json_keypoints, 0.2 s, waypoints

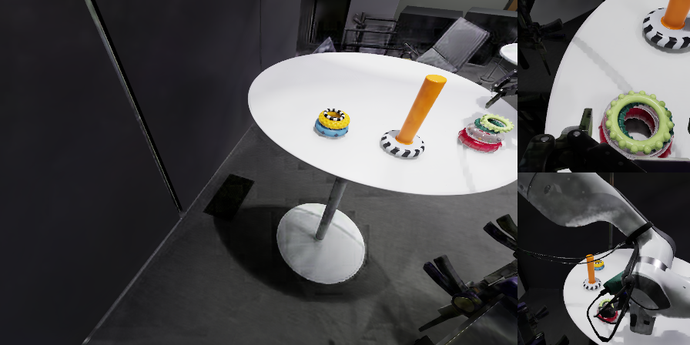R 455 -233 90, -2 77 -63, 100 2 -2, 88. Camera 272 544 403, 63 -30 -72, -43 -90 0
{"arm": {"points": [457.6, -325.9, 166.6, 400.9, -234.0, 91.4, 508.8, -232.3, 89.6]}}

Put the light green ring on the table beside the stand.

{"arm": {"points": [456.6, -318.8, 155.3, 402.3, -226.9, 78.4, 510.3, -227.1, 77.8]}}
